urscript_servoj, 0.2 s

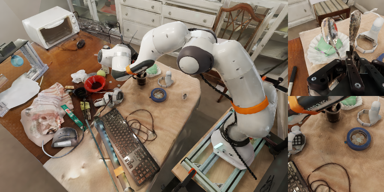R joints 15 47 5 -79 -46 92 -44, 639 28 132, -15 -76 -63, -98 18 1, 6. Camera 37 560 888, 45 -40 -80, -66 -75 0
servoj([0.2677, 0.8215, 0.0795, -1.3796, -0.8029, 1.5998, -0.7649])
rq_move(235)

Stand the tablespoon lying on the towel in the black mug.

servoj([0.2664, 0.8123, 0.0808, -1.3937, -0.8082, 1.6063, -0.7658])
rq_move(120)
